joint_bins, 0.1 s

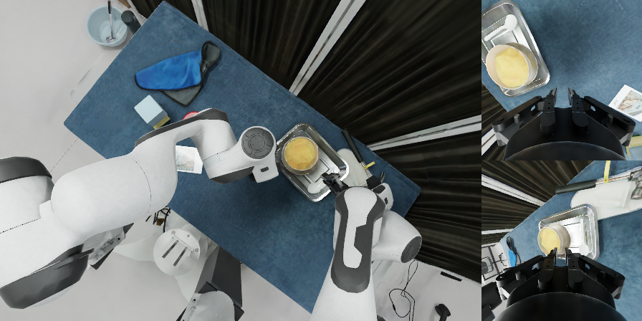R joints -22 18 14 -123 43 138 -68, 590 -249 137, 18 50 -85, -27 -80 -53, 18. L joints -21 20 -7 -123 2 146 48, 519 -22 105, 5 -5 -100, -85 53 -6, 25. Camera 422 -15 1035, 5 2 -100, 62 -78 2

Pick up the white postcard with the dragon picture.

128 128 128 128 128 128 128 52 126 119 132 112 128 134 108 80
